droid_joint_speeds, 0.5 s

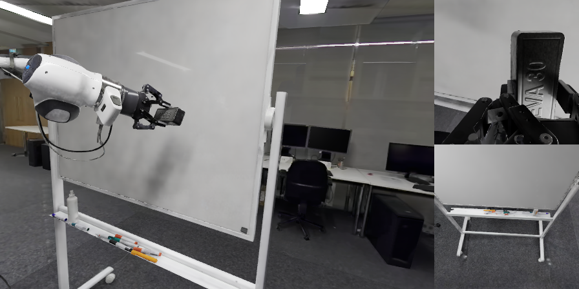R joints -48 -44 6 -137 61 155 26, 400 -307 643, 88 -39 -27, 28 -4 96, 52. Camera -186 -717 680, 92 36 -17, 37 -93 7

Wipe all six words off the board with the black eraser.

[-0.65, -0.10, -0.09, -0.30, -0.88, -0.60, -0.07, 0.87]
